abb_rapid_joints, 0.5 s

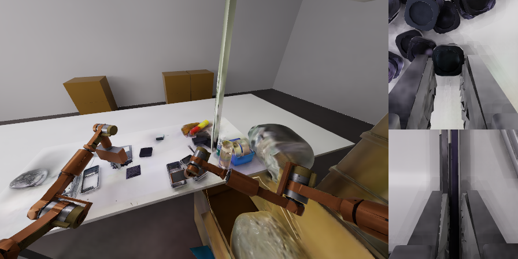R joints 3 87 36 -69 20 77 47, 805 60 25, 50 19 -85, 35 -94 0, 4. L joints -8 73 -85 -53 -16 109 2, 874 470 22, -1 0 -100, -24 -97 0, 8. Base. Camera 368 1 648, 82 0 -57, 0 -100 0
T_ROB_R: MoveAbsJ [3.5,86.8,35.9,-69.5,19.7,77.3,47.0], vmax, fine, tool0;
T_ROB_R: g_MoveTo 4.0;
T_ROB_L: MoveAbsJ [-7.5,73.3,-84.9,-52.7,-15.6,109.1,1.9], vmax, fine, tool0;
T_ROB_L: g_MoveTo 8.4;
Set_base [0.0,0.0,0.0];

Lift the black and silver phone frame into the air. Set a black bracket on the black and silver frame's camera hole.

T_ROB_R: MoveAbsJ [4.4,88.5,35.7,-69.7,19.3,80.1,47.7], vmax, fine, tool0;
T_ROB_R: g_MoveTo 0.0;
T_ROB_L: MoveAbsJ [-10.7,78.4,-88.1,-62.6,-9.9,122.1,-22.9], vmax, fine, tool0;
T_ROB_L: g_MoveTo 3.1;
Set_base [0.0,0.0,0.1];
